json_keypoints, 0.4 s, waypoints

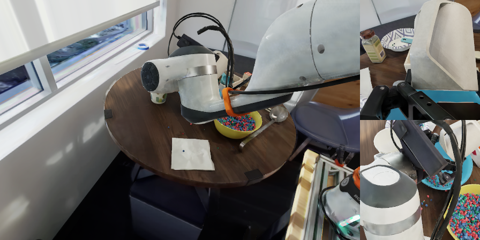R 588 -53 128, -3 -95 -31, -98 8 -17, 79. Camera 317 584 471, 38 -66 -65, -81 -57 12
{"arm": {"points": [591.0, 60.8, 165.3, 636.3, -57.4, 136.9, 539.5, -49.2, 119.8]}}

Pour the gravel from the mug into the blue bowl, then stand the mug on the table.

{"arm": {"points": [594.7, 59.7, 161.3, 619.2, -57.1, 129.9, 562.3, -52.0, 119.8]}}
